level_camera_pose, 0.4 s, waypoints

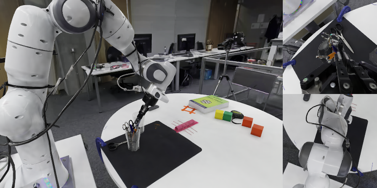R -40 438 716, -54 82 -20, 11 30 95, 8. Camera 579, -1 37 93, 100 3 0
R490609429446582480511530595008

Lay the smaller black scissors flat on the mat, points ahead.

R490600430446582480511530595000
